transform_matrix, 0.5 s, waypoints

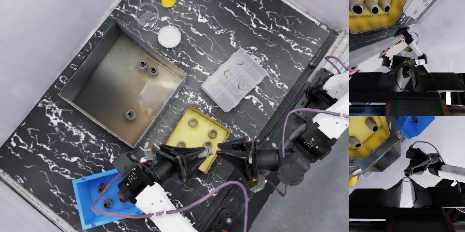R 175 76 226, 73 57 -38, -25 74 62, 25. L 221 119 216, -25 -84 -48, 62 -52 59, 27. Camera 274 166 1027, 8 -11 -99, -80 -59 0
right matrix: -0.632 -0.250 0.733 0.175 0.363 0.740 0.565 0.076 -0.684 0.624 -0.377 0.226; gripper: 0.025
left matrix: 0.746 0.619 -0.247 0.221 0.153 -0.520 -0.841 0.119 -0.648 0.589 -0.482 0.216; gripper: 0.027

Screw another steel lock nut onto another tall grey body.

right matrix: -0.644 -0.257 0.721 0.181 0.366 0.724 0.585 0.087 -0.672 0.640 -0.372 0.224; gripper: 0.000
left matrix: 0.746 0.617 -0.250 0.222 0.152 -0.524 -0.838 0.118 -0.648 0.587 -0.485 0.216; gripper: 0.000
